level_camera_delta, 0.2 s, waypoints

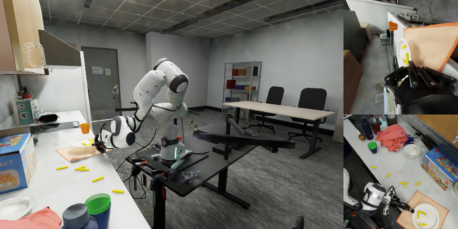R -499 422 1056, -82 29 49, 25 96 -15, 4. Camera 612, 0 21 98, 100 0 0

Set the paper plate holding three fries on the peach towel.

R495514491493500486497
